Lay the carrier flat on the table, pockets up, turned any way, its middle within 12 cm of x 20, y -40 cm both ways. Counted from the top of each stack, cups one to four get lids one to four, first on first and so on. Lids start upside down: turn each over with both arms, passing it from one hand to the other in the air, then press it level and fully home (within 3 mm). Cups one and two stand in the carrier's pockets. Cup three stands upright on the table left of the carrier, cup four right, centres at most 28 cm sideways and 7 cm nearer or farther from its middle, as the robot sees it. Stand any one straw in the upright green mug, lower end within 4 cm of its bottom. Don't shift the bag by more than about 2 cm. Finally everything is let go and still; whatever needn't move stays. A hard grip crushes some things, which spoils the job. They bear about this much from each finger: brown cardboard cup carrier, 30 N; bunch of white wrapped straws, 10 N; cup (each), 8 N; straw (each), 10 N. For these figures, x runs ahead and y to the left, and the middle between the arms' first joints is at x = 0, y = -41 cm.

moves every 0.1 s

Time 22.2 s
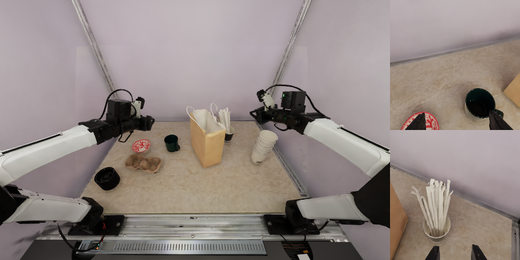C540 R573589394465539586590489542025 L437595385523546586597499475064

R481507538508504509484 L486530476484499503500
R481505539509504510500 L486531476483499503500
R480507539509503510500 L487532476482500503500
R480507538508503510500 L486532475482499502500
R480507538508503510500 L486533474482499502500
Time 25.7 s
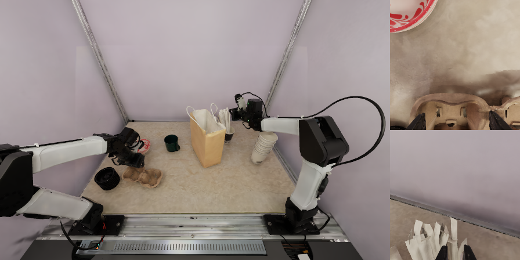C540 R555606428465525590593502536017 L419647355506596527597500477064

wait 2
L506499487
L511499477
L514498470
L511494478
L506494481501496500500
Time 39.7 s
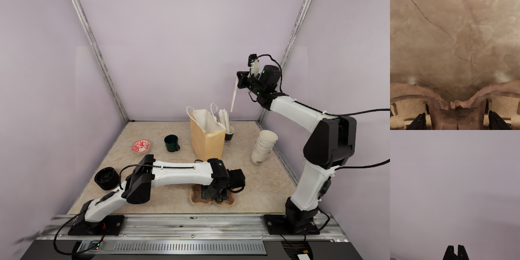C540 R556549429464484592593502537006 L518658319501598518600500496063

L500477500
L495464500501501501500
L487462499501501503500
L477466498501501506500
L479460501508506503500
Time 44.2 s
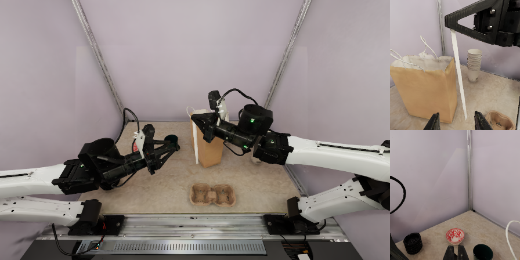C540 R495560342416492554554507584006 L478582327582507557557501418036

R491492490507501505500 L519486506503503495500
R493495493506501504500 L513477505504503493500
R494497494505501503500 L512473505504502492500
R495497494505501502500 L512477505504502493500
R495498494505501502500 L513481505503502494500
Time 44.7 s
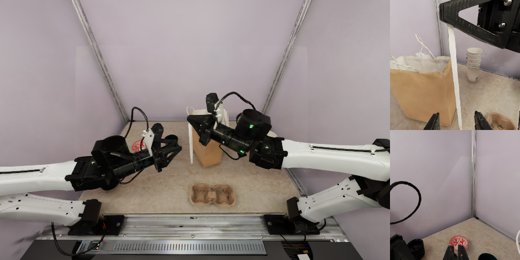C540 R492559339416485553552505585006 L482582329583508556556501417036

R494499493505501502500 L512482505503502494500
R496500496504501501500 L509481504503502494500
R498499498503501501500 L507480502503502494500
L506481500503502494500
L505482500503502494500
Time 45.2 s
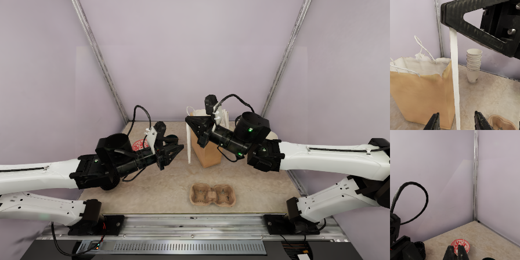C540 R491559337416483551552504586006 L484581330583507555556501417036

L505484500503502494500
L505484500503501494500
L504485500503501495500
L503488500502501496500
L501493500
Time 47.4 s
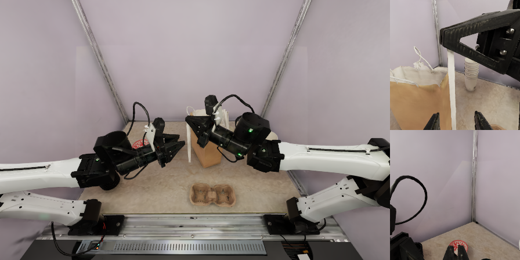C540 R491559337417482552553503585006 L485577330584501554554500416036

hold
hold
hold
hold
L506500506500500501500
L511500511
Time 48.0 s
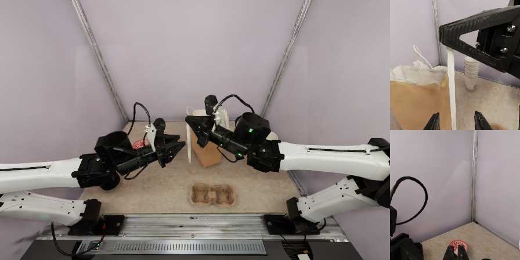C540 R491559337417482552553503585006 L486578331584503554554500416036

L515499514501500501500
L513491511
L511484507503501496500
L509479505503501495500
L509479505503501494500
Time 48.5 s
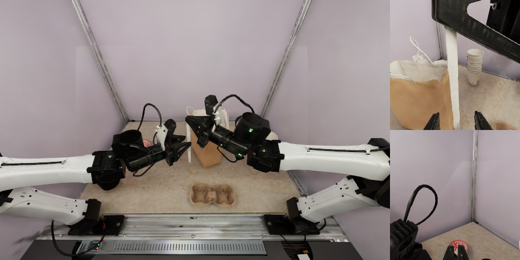C540 R491559337417482552553503585006 L490582335583508555555502417036

L509479505503501494500
L508480505503501494500
L509480505503501495500
L506479504503501494500
L504479503503501494500
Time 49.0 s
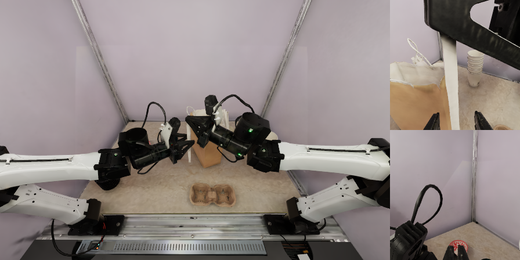C540 R491559337417482552553503585006 L493582337583508555555502417036

L501480501503501494500
L501481501503501495500
L501481500503501495500
L501481500503501495471
L501483500503501495471
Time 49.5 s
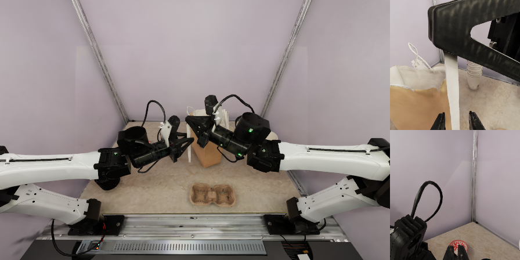C540 R491559337417482552553503585006 L493579337583505555555502416015

L500488500502501496482
L500493500
L500494499
L500495499
R499502500 L500495499
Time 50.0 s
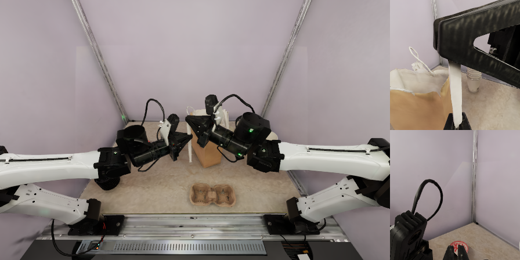C540 R491558337417481552553503585006 L493578337584504554554502416005

R499502500 L500495499
R500503501 L500496499
R499503501 L500497499
R499503501 L500497499
R499503501 L500497500
R500503501 L500497500
R500503501 L500498500
R499503501 L500498499
R500503501
R499503501
R500503501
R500502501
R499503501
R499502500
R499502500
R499502500
R500502500
R500502500
hold
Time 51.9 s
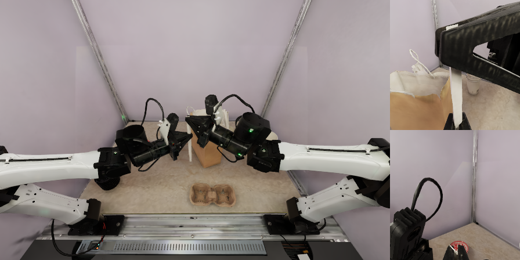C540 R491558337417481552553503585006 L493577337584502554554501416005

R500501500500500499517
R500501500500500499517
R500499500500500501511
R503490499501500504500 L499508501499499503500
R504486499501500505500 L500510501499499504500
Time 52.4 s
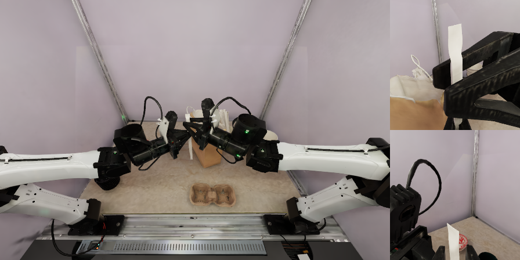C540 R490562337416487552553502585022 L493575337584499554554501416005

R504486499502500505500 L500510501499499504500
R518488495501501504500 L500510501498500504500
R532489491500501503500 L500510500498500504500
R541491489499502502500 L500508500499500503500
R539491502495505499500 L494509513496499501500
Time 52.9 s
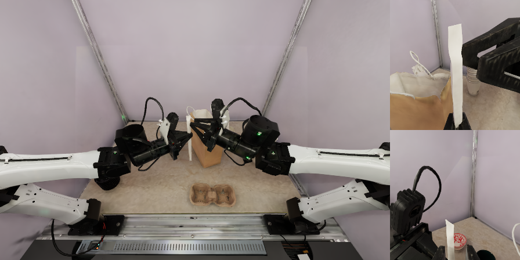C540 R498560335416484552553502585022 L493577337584502554554502416005

R529499517491507495500 L488510527494498500500
R520512529487509489500 L483513537492497499500
R517517538485510486500 L482515540490498498500
R517513537485509487500 L486517536489501498500
R516512536485508488500 L488519534488502498500
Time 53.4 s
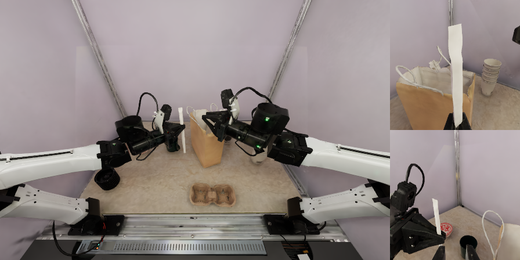C540 R507561346423498563563506577022 L485578353579504561561496421005

R517517531484507487500 L490523535487503498500
R518518527483506487500 L491522535487503498500
R520517523483506488500 L491518535487502497500
R526516519484507489540 L490514535488502496500
R531518515484508490540 L490512535488502495500
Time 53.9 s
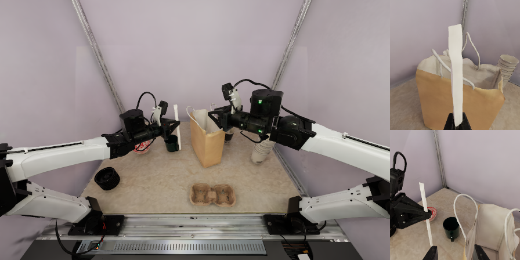C540 R515566357432520570573509568049 L478585369577511562564486424005

R535519512484509490540 L489513536488502496500
R540517507484510491534 L490514536488502496500
R545513502485511493528 L490513536488502496500
R548511497486511494512 L490513535488502496500
R538505494490508496500 L494511524491502497500
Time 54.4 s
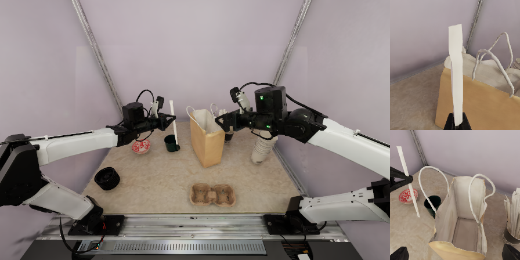C540 R530574361445540573582511556094 L471589385576516563565476428005

R538503493491508497500 L494512524491502497500
R540504493490509496500 L493513525490502497500
R547507494489511495500 L490513534489501496500
R539504493491509497500 L490513529491500497500
R539504492491508497500 L491514527490500497500
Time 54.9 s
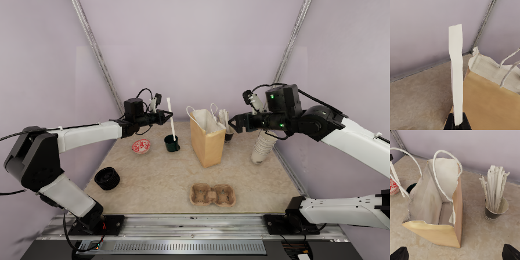C540 R544578361456551574589511545094 L466592396574520564567469432005

R540506491490508496500 L492514527490501497500
R546508492488510495500 L490514534489501496500
R537505492491508496500 L490514528490500497500
R536505490490508496500 L490517527489500497500
R538507489490508496500 L491517527489501497500
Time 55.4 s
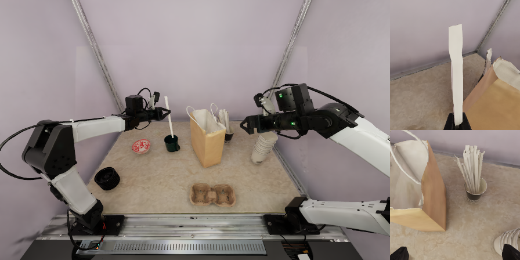C540 R558583360469562572594510532094 L461595408573524564567463436005

R545508490489509495500 L489515534489500496500
R537506491491507496500 L490516528490500497500
R535505489491506495500 L488519527489500497500
R535506488491505494500 L490518527489500497500
R542508489490507493500 L488517534489500497500
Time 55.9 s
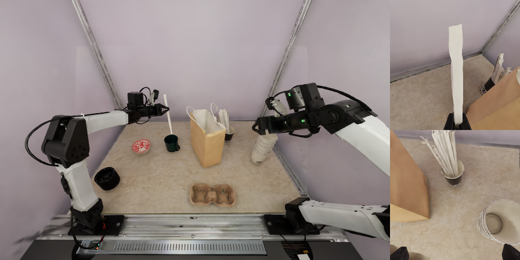C540 R574587359482571568598508517094 L457598420572527563568457441005

R535506490491506494500 L489517527490500497500
R533509491490505494500 L493517514491500498500
R532512493489505494500 L500514502492502498500
R535517495488507493500 L503509499495502498500
R525513495490505495500 L504507499496502498500
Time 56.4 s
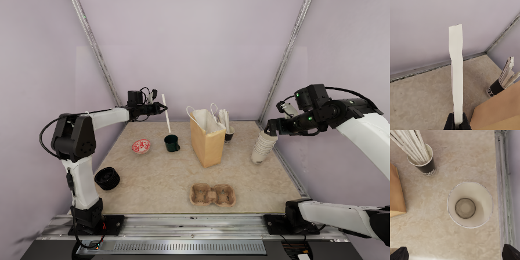C540 R589593359495580560600503504094 L453600426571530563569453445005

R513514498494501496500 L503507500496502498500
R506516501497498498500 L503507500496502498500
R505519504498498499500 L503507500497501498500
R504519506 L503506500
R502511507 L501503500
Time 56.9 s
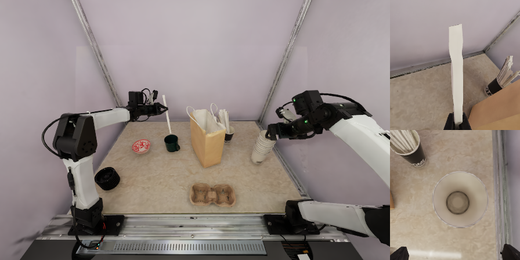C540 R592600359498583555600501503094 L454602426573531562567450445005

R500507507
R501505506
R501505506
R501506505
R501506505
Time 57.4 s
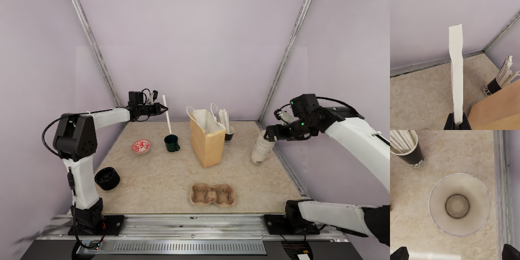C540 R592603361498583556600501503094 L454602426573531561567450445005

R501504504
R501500503
R500498502
L500502500
L500502500
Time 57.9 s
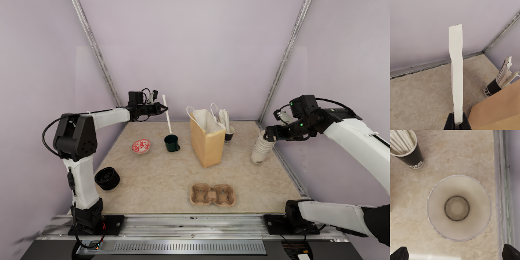C540 R592604362498582557600501503094 L454601426573530562567450445005

L500503499
L500503499
L499503500
hold
hold
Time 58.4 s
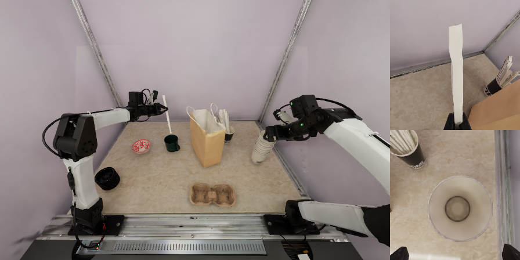C540 R592604362497582557600501504094 L454602426573530561567450445005

hold
R503506508 L500515498
R505513517 L501529497
R504519524 L501541494
R501522528 L502539495
R499516523 L503523498
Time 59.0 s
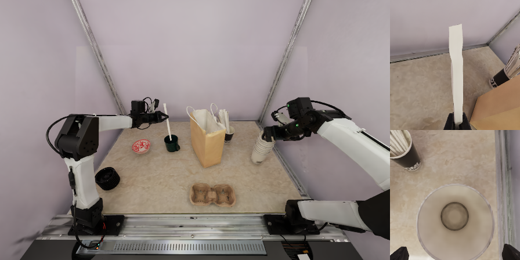C540 R594609367497583556600501504094 L453617423572534560568448447005

R499513522 L504513498505500499500
R498510521 L505507497505500499500
R498512520 L505509495504500499500
R499511515 L505506497503500499500
R499507509 L504504498503500499500
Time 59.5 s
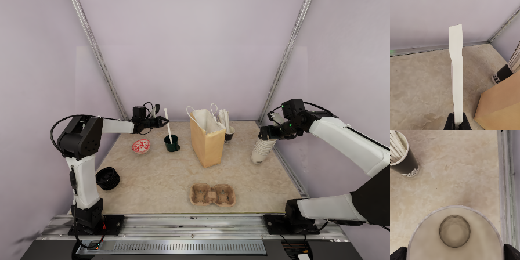C540 R593613373497582557600501504094 L454622421573532560567449446005

R499503505 L504504498
R499503503 L504505497
R499503502 L504507497
R499504502 L504506497
R499504501 L503506498
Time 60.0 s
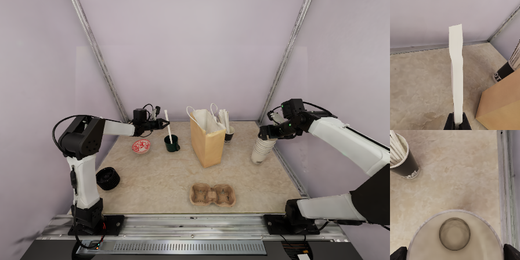C540 R593613374497582558600501504094 L454625420573531561567450445005

R499503501 L503506498
L503503499
L503501499
L503499500
L503498500
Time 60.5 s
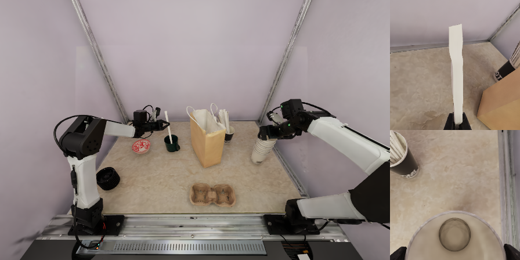C540 R593614374497582557600501504094 L454627420573531561567450445005

L503499500
L503499500
L503500500
L501500500
hold
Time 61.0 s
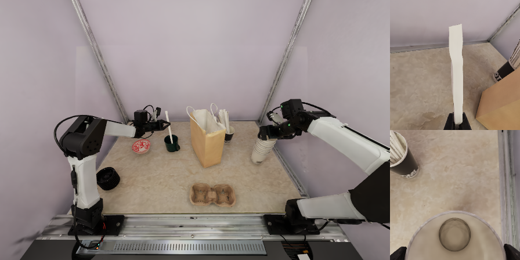C540 R593614374497582557600501504094 L455626420573530561567450445005

hold
hold
R500500500500500499491 L499500500500500500540
R500500500500500499491 L500500500500500500540
R501500500500501500494 L500500500500500500531
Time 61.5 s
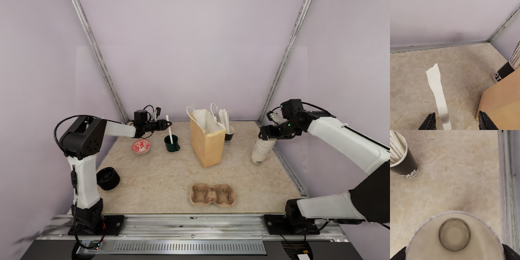C540 R593614374497582557600501504087 L455626420573530561567450445045

L500500500500500500506
hold
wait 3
R500489497
R500477494
R500463493
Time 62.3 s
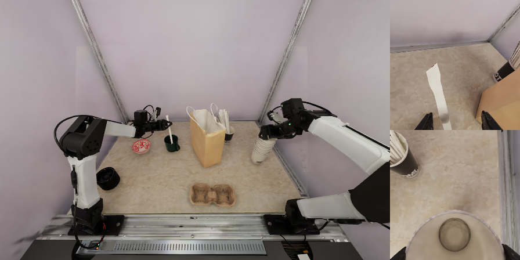C540 R593611374497582557600501504087 L455626420573530561567450445049

R500451493
R500449492
R500468490497500500500
R500472489495500499500 L490493491
R500471488494500499500 L480485483
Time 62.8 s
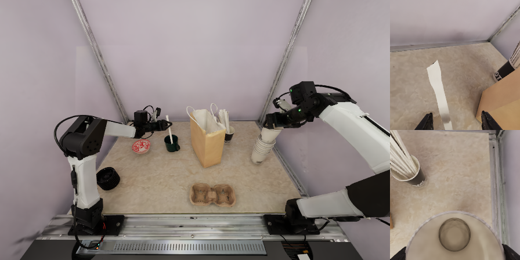C540 R593595374497580559600501504087 L455628418573532561567449446049

R499460491496500500500 L471477475
R499466491 L474465480503500500500
R490478483496495499500 L474462477502499502540
R481490476495491499500 L476473470497499504540
R474491476495487499500 L474487462492499507530
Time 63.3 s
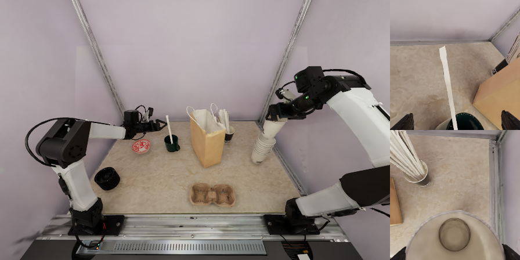C540 R590584372495581558600501507087 L445622410570534563570449450089

R468494474497484498500 L471494459488497509506
R465496472499482498500 L469497459487495510500
R463500471499481498500 L470502458485495511500
R463502468500480498500 L469506457484494511500
R464505468499480498500 L467508456483494512500
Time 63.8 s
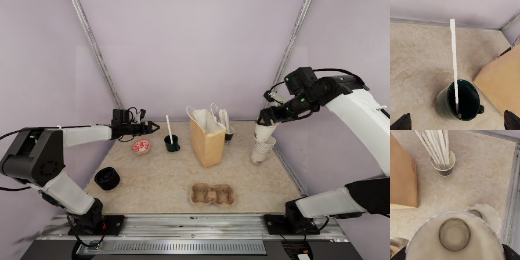C540 R576584364484582555596500528087 L436620397563549561577449462093

R465507470499480498500 L467510455483493512500
R465508471499480498500 L467509454482493512500
R466509471500480498500 L467510452482494512500
R467508471501480499500 L467510453482494512500
R467508471502481500500 L467510451481494512500
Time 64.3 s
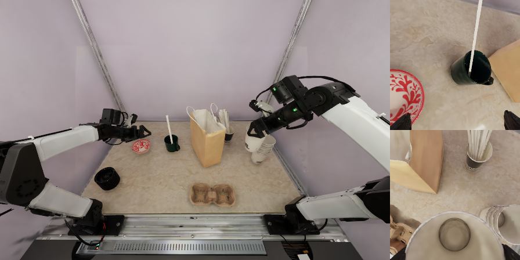C540 R562589354474584547587499550087 L425621383550566556586453479093

R466508472503481501500 L468510450481494512500
R465509473503481501500 L468509450481494511500
R465510473503483501500 L469506451482494511500
R466511474503484502500 L469505452483495511500
R466513473503485502500 L470503452483495511500
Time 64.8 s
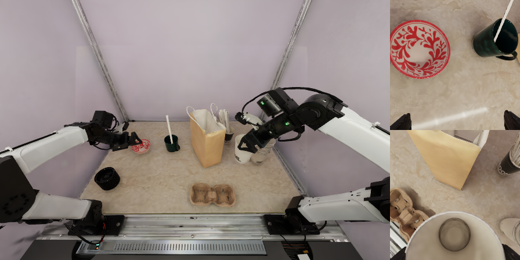C540 R548595342463585538572500570087 L414625369537581545592460496093

R476508482503490503500 L477500462487497509500
R477508482503491503500 L477498462487497509500
R477509482503491504500 L476496462488497509500
R473513476503489503500 L472495459487496509500
R478509480503490503500 L478492466490497508500
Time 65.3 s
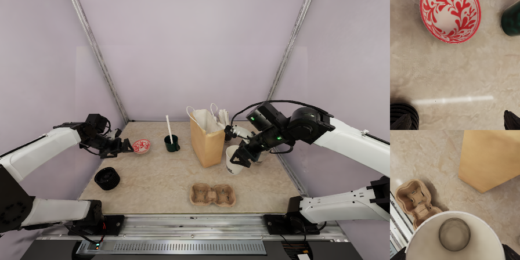C540 R537602332457585530559501581087 L406627357526590534595469509093

R477508482503491504500 L479492464489497508500
R476510482503491504500 L478493462488497508500
R471514476503489504500 L474494457486496509500
R477510480503491503500 L478493464489497507500
R477510483503491504500 L479493462488498508500
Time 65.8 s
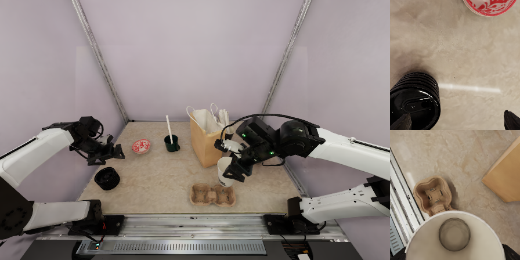C540 R528608323452584523546502589087 L398628347516596523596479519093

R475512483503491504500 L478494461487498508500
R472517479502489503500 L476494458486497509500
R475514482502490502500 L480493463488498507500
R481515490502494503500 L483492465489498506500
R486516495502496503500 L485492468490499506500
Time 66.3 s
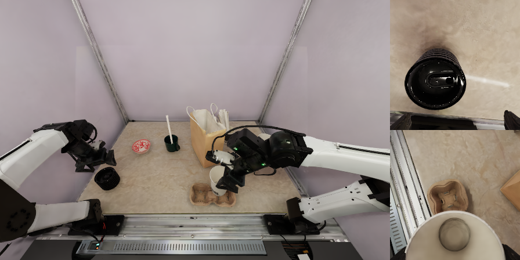C540 R521614316448584518535502594087 L391629337508599512596489527093

R490517495502497503500 L486493469490499505500
R490514496502497503500 L488493472491500505500
R490510497502497503500 L491493474492500504500
R491508498502498503500 L493493477493501503500
R493508497502498502500 L494493478493501502500
